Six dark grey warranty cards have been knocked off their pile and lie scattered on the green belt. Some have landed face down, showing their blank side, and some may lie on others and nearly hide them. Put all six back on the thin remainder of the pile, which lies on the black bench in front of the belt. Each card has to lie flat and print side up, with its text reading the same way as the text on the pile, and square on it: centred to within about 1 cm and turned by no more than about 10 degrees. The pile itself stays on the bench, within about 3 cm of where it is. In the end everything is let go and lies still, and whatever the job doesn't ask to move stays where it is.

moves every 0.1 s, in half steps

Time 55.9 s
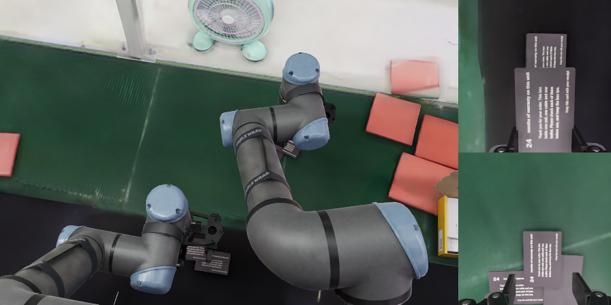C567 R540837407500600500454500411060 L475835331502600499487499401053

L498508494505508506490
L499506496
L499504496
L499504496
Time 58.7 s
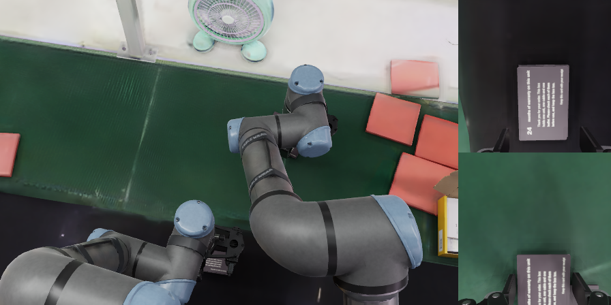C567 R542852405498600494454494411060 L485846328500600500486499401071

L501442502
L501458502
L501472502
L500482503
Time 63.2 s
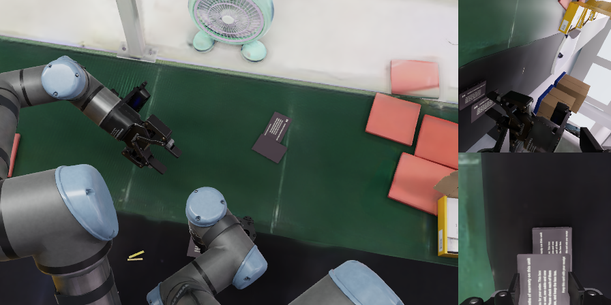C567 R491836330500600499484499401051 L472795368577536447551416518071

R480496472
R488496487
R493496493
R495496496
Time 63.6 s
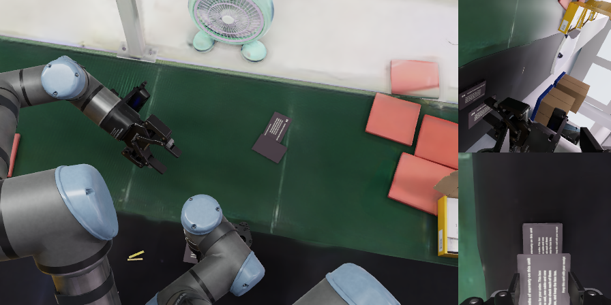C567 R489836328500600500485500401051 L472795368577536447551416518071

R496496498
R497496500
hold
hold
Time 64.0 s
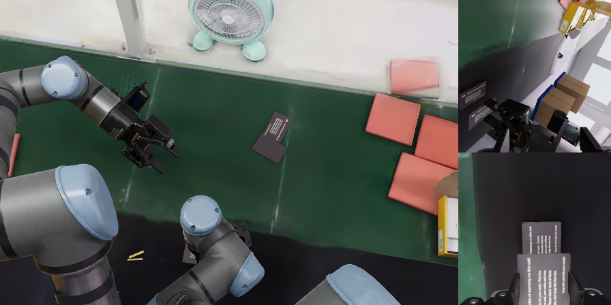C567 R489835328500600500485500401051 L472795368577536447551416518071

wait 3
R507514500
R514524499
R526548496
R538566495
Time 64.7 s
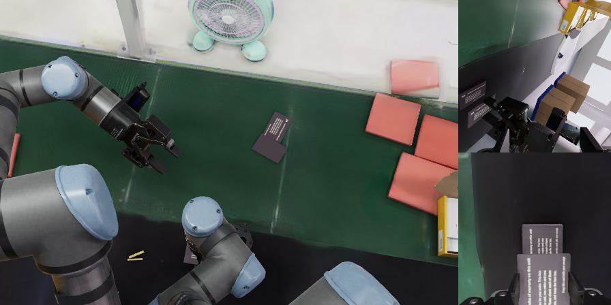C567 R490837328500600500485500401051 L472795368577536447551416518071

R538574495
R535574494
R526562496
R519548496
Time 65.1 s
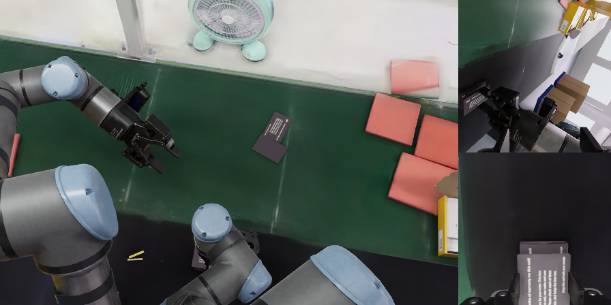C567 R494846327500600500485500401051 L472795368577536447551416518071

R512532496
R508520497
R504510499499502498514
R504504499499502498509
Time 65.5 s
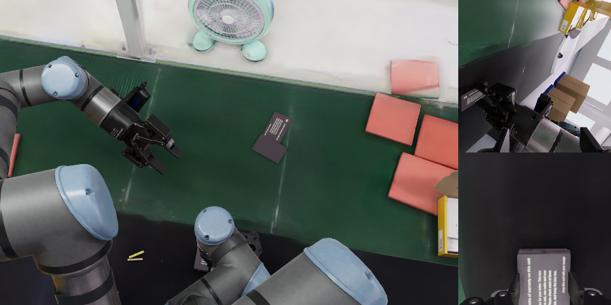C567 R495849327500600500485500401051 L472795368577536447551416518071

R503480500499502498509
R502456503500500500509
R510428527500504500505
R516408550500506500505
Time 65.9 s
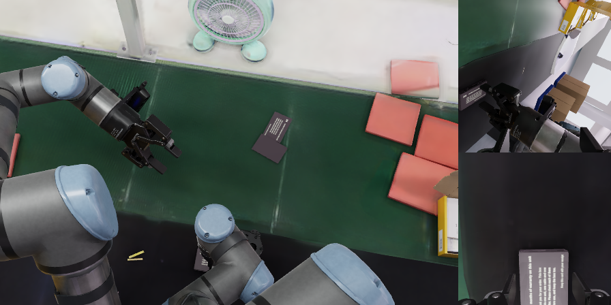C567 R496845327501600500484500401060 L472795368577536447551416518071

R536412590500512500505
R549422622500516500505
R564444656501522502500
R574464681501526502500
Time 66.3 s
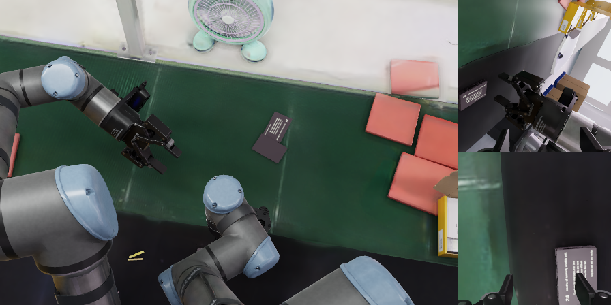C567 R501836341500600500478500402065 L472795368577536447551416518071

R583482697501528502500
R587494706500530500500
R591502711500530500500
R592506712500530500500
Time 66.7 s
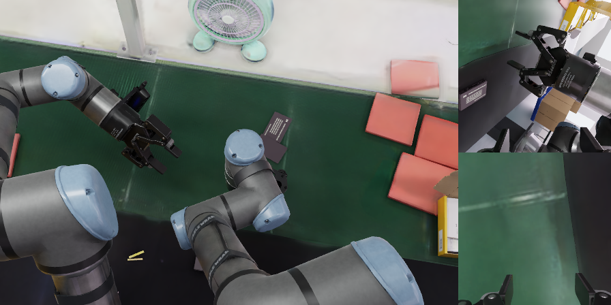C567 R511835365500600500466500406065 L472795368577536447551416518071

R592508712500530500500
R592508712500530500500
R584508691500526500500
R575506668500524500500
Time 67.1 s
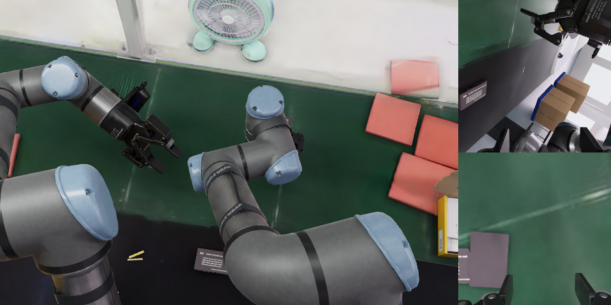C567 R522837390500600499455500411065 L472795368577536447551416518071

R557504627500518500500
R540502592500514500500
R525500558500508500500
R514498537
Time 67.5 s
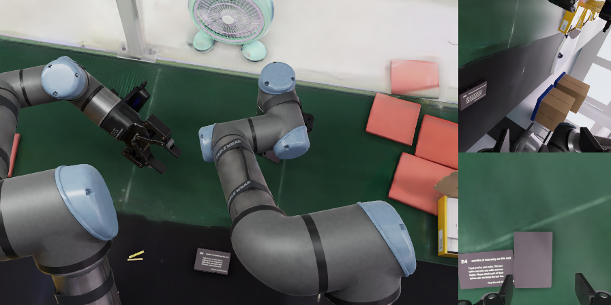C567 R527838402500600499449499414065 L472795368577536447551416518071

R507496520
R503494510
R502494506
R501494504
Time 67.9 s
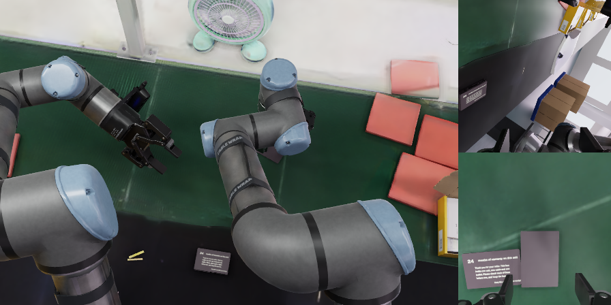C567 R528838404500600499449499414065 L472795368577536447551416518071

R500496503
hold
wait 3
R502512499
R503524498503500500500
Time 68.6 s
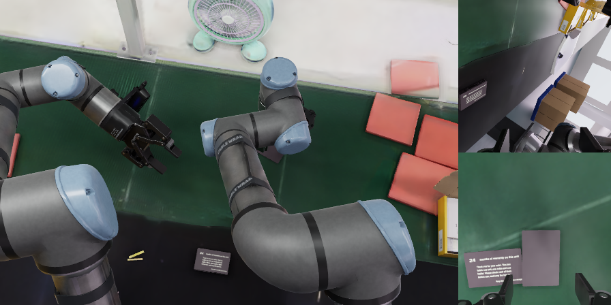C567 R528837404500600499449500414065 L472795368577536447551416518071

R505548496504502499500
R508572494505502496500
R508580494505502496500
R508582494505502496500
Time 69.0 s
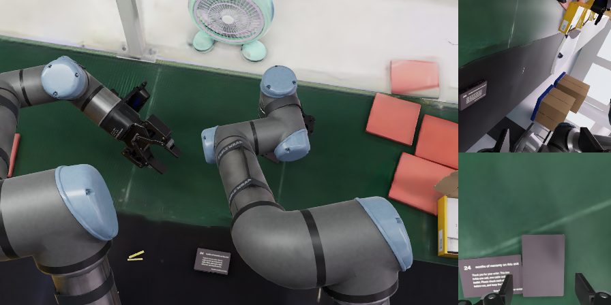C567 R529844404501600502448502414065 L472795368577536447551416518071

R505568494
R504554495
R502536496
R500524497
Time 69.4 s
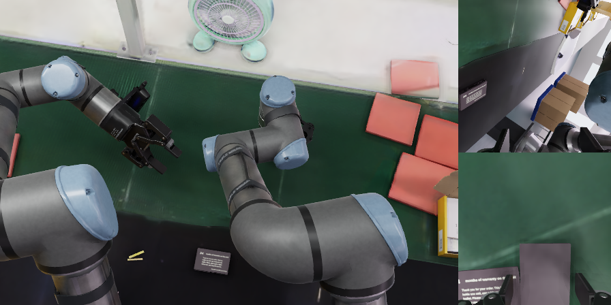C567 R530850404502600503448503415065 L472795368577536447551416518071

R499516496
R498510497
R498506497
R498506497
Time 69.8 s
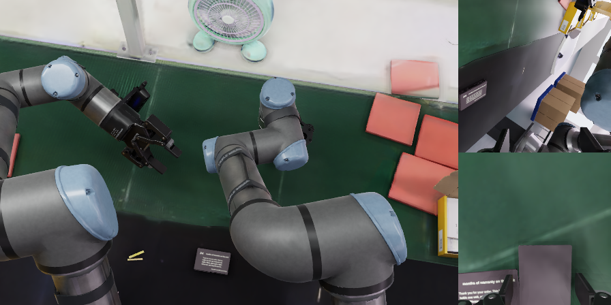C567 R530852404502600503448503415065 L472795368577536447551416518071

R499504498
hold
hold
hold
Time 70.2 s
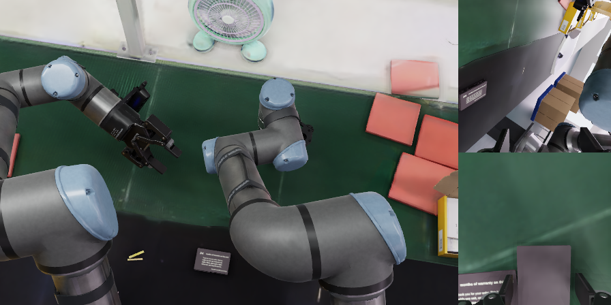C567 R530852403502600503448503415065 L472795368577536447551416518071

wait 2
R500500500500500500495
R500500500500500500495
R500500500500500500489
R500500500500500500489
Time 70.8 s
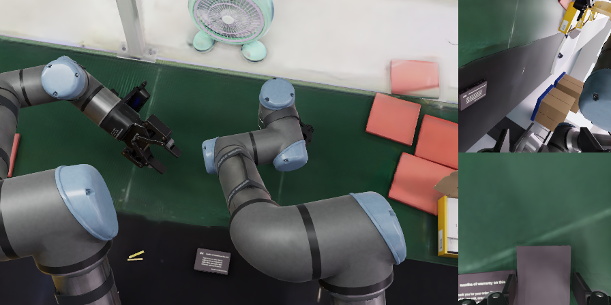C567 R530852403502600503448503415060 L472795368577536447551416518072

R500500500500500500489
R500500500500500500489
R500502500500500500494
R502500499500500500495
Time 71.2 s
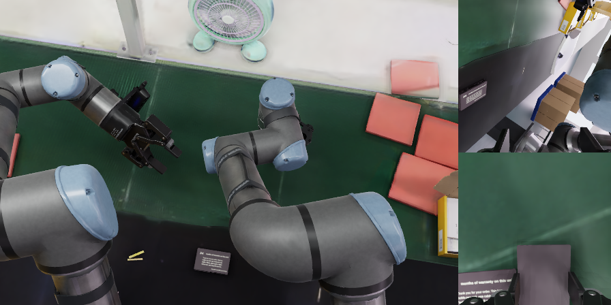C567 R529852404502600503448503415051 L472795368577536447551416518072

R500498497
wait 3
R500486497 L509496499494500492500
R499476498 L518494494489500481500
R494454492504494505490 L538490485475500462500
R488434487508488511490 L555486477462500444500
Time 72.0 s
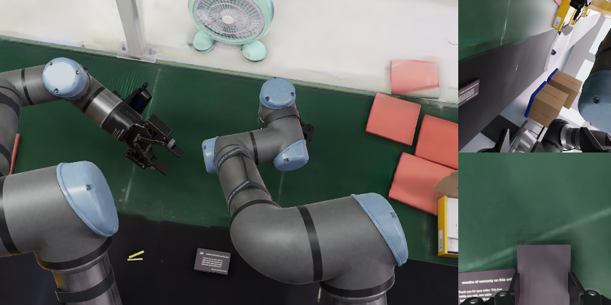C567 R529850403501600503448503414051 L474794367579528446545413522072

R476418470518476524490 L574482469457500437500
R467406457527466534490 L583480462456498436500
R459400443536458543490 L577482464464498447500
R452398434545450549490 L567486469472498461500
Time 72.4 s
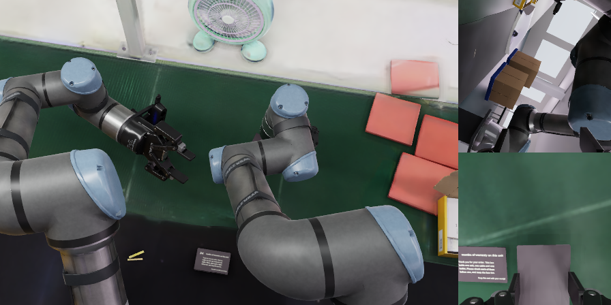C567 R526840398488599512459506409051 L483792363582497443523410537072

R446396425554446550490 L548490478481498474500
R444394422559446551490 L531494485489498485500
R441392419565446549490 L519498492494500492500
R442392416568446550490 L511500495
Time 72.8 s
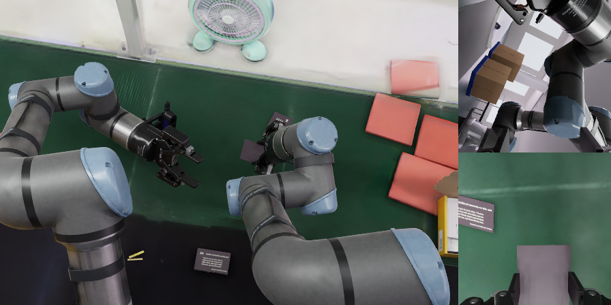C567 R519828389463589528477521405051 L487791361582487444515410542072

R442390416573450546490 L505502496
R442390413577452545490 L503502498
R442390413580456543490
R444390412584458541490
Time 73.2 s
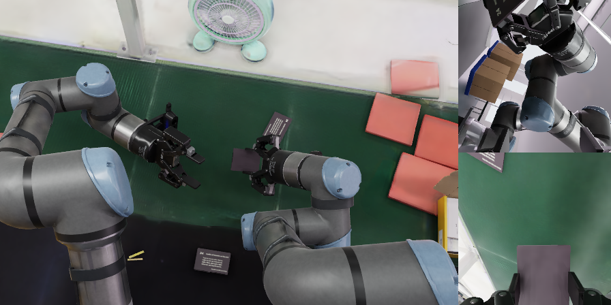C567 R511815380440568543489546412051 L488791360582487444514411542072

R443392411584462538490
R444394409587466535490
R447398413586472534490
R449402413585476532490
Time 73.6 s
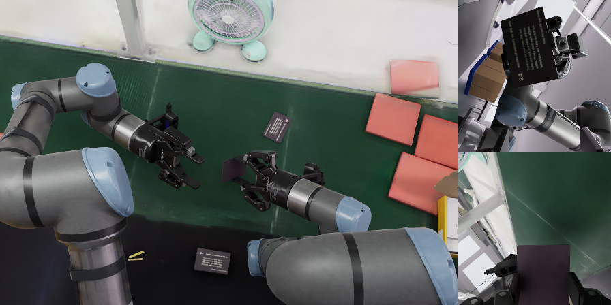C567 R505804371426544552492570429051 L488791360582486444514411543072

R459418426570482526490
R467436437557488521490
R476456456539492513490
R483472470526496508490
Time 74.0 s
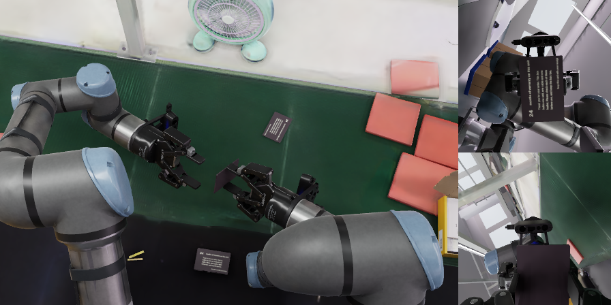C567 R500794362419519556487587453051 L488791360582486444514411543072

R490484483515498507490
R496490491508498504490
R496496495
hold
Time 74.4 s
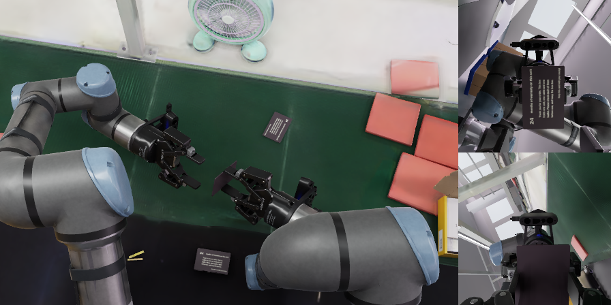C567 R499793361418515556486589456051 L488791360582486444514411543072

hold
hold
hold
hold
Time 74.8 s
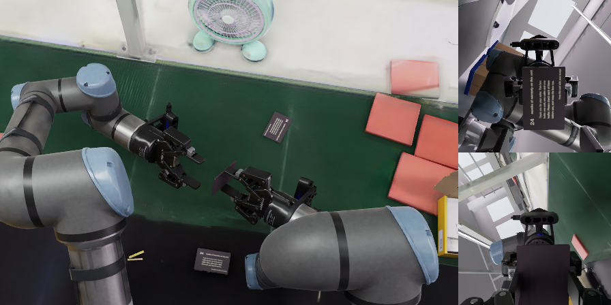C567 R499793361418514556486589457051 L488791360582486444514411543072

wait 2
L508498494
L516496488
L532492479
L547488469
L551486465
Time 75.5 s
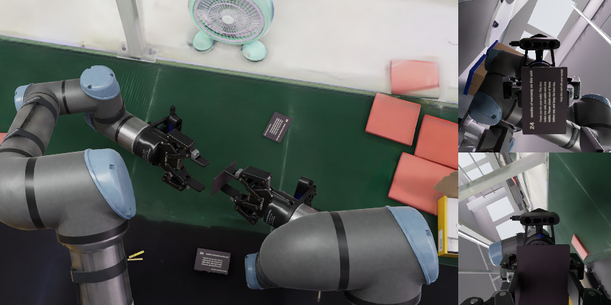C567 R499793361418514556486589457051 L491790358582486444514411543072

L553486464
L542488469
L534490475
L523494484
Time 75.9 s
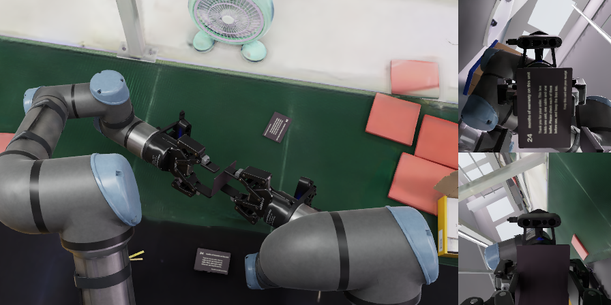C567 R499793361418514556486589457051 L496789355582486444514411543072

L515496489
L508498494500500500484
L505498496500500500484
L502498499500500500476
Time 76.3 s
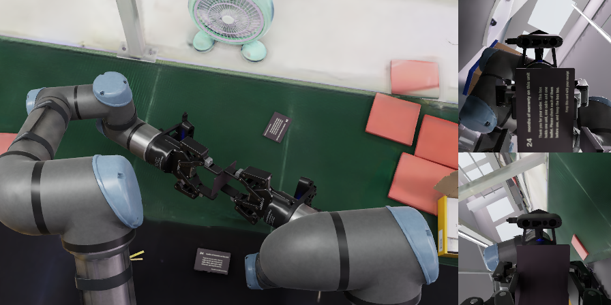C567 R499793361418514556486589457051 L498789353582486444514411543068

L500498500502500499476
L500500500502500499484
L498500501500500500492
hold
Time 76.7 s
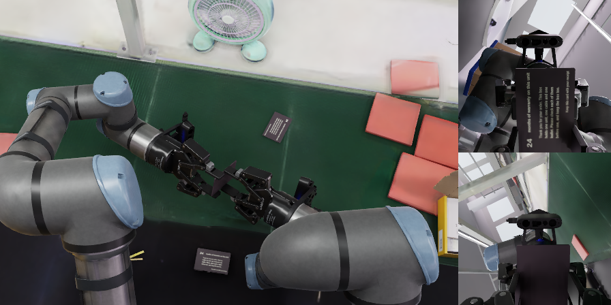C567 R499793361418514556486589457051 L498789353582486444514411542052

hold
R502500499500500500514
R502500499500500500509
R519498489499500498509 L489502508
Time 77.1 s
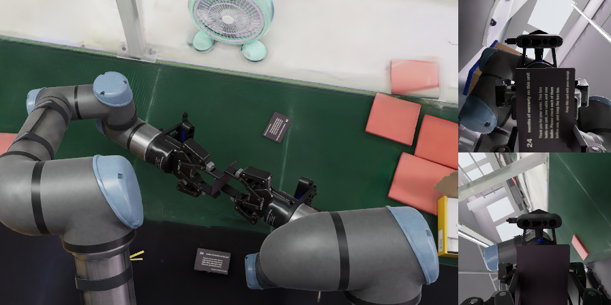C567 R499793361418514556486589457051 L498789353582486444514411543052

R536496481500500497509 L479504515503500500490
R555512497496498481500 L466518515518498504490
R569528517493498466500 L457532512532498507490
R575556556488494442500 L453552497559498514490
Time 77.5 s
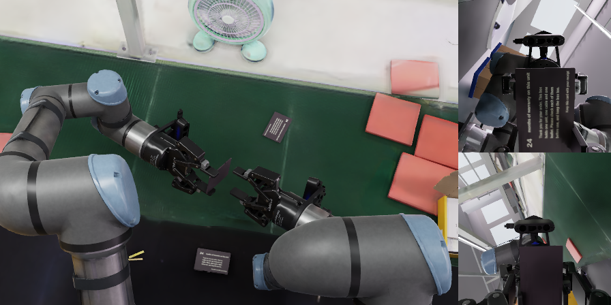C567 R505794360419520555492589455060 L494790355582491444515408537052

R580578590481490422500 L454564481580500519490
R581600622476484406500 L457576467601506523490
R580614645473478394500 L462586458615512526490
R581624659467470386500 L463590453623522530490
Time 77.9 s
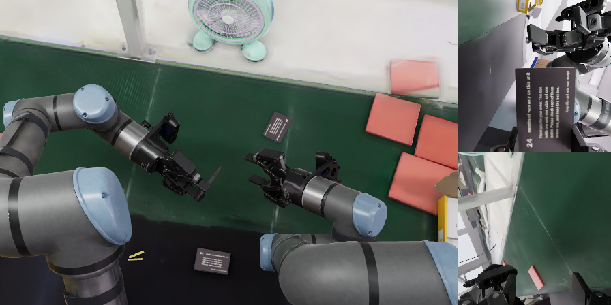C567 R514804373429550550522583449060 L489799351580520444524403500052

R582632671462464379500 L465594449625530533490
R582636678457456376500 L464594447623540534490
R585636683453450374500 L466594446621548538490
R586632680448448377500 L466592446617558542490
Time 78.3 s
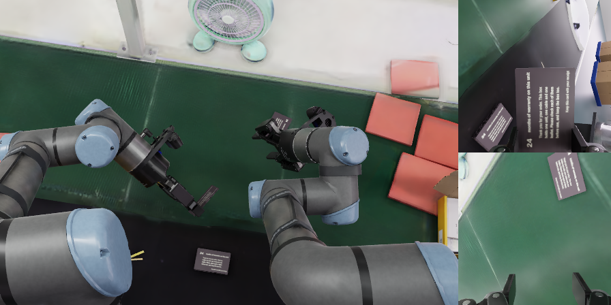C567 R522820394454583532561555444060 L485810345567558453532421448052

R583626672444446385500 L466592446613564544490
R569602643451454405500 L464590447607572549490
R555578613459462426500 L464590447600578553490
R536552577471474450500 L464588447591582558490
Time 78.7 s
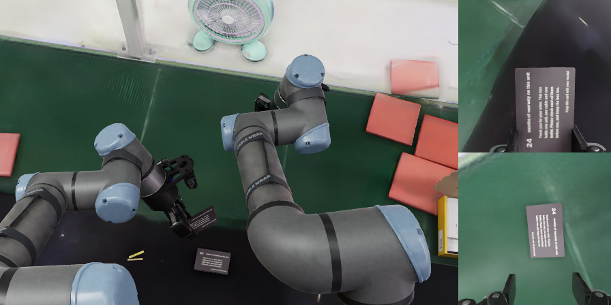C567 R531833412489599507586513451060 L481822338540587471524459412052

R524534550479482468500 L464586447585586562490
R512520531489490481500 L467574455569578558490
R506512515493494490500 L472562461556568553490
R501506509496498495500 L479544471539550541490
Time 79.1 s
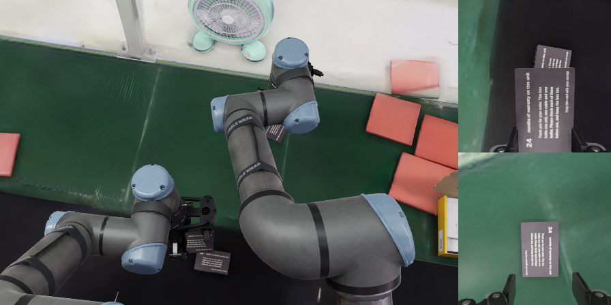C567 R534836417499600500589501455060 L477832333511599491498491400052

R501504504 L486530478527536530490
R500504503 L491520484516524518490
L496512488510514510490
L497508492504508505490
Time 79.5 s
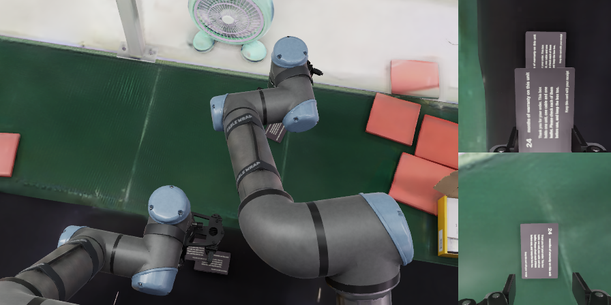C567 R534837417500600499589500455060 L475834331501600500487500401052

L499506496
L499504496
L502504496
L502504496
